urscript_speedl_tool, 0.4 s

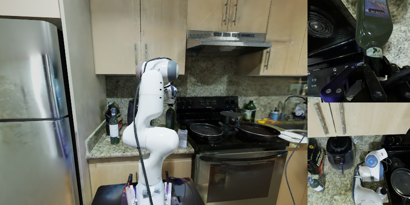R 174 258 1220, 26 77 58, -91 0 41, 30. Camera 540, 0 18 98, 100 0 0

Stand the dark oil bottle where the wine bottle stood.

speedl(in_tool([0.010, -0.001, 0.019, 0.00, 0.00, 0.00]), a=5)
rq_move(255)
